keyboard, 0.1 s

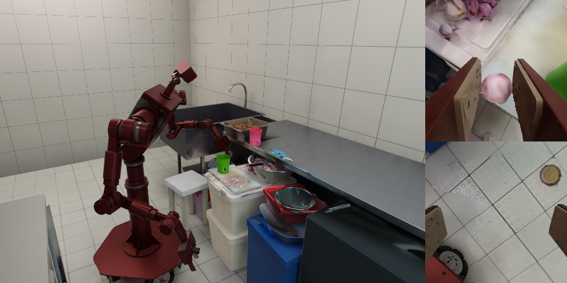R -91 1047 1102, 33 94 -1, -11 3 -99, 74. L 130 804 1920, 55 76 -34, -52 -1 -85, 20. Base. Head 32 58. Camera 908, 0 34 94, 100 0 0

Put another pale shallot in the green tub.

L> a8 r18 s9 i3 j5 x3
